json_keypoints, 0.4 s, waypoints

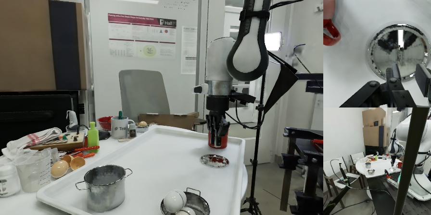R 411 -151 77, -1 0 -100, -57 82 1, 26. Camera 330 511 309, 39 -90 -17, -92 -40 0
{"arm": {"points": [411.7, -150.5, 196.6, 423.6, -169.5, 76.5, 397.4, -131.7, 76.7]}}

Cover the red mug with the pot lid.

{"arm": {"points": [415.9, -152.0, 147.3, 427.8, -170.4, 27.1, 401.6, -132.6, 27.5]}}
